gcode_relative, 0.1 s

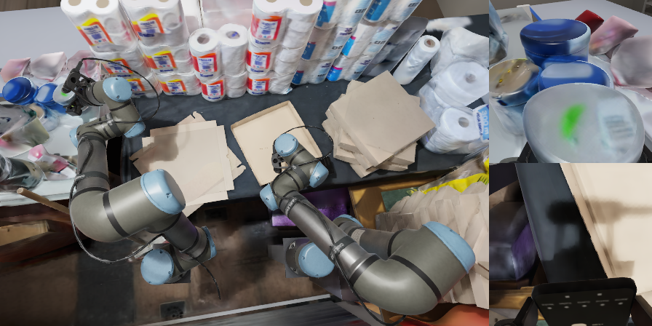R 363 -291 110, -1 -39 -92, 100 4 -3, 82. L 607 600 308, 24 83 -51, 96 -28 -1, 78. Camera 67 0 1205, 29 -4 -96, -4 -100 3

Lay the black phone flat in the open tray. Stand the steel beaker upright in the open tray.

T1 G91 G1 X13.7 Y34.6 Z-8.1 A-2.6 B-0.9 C4.0 S41.8
T2 G91 G1 X0.0 Y0.0 Z0.0 A0.0 B0.0 C0.0 S38.0
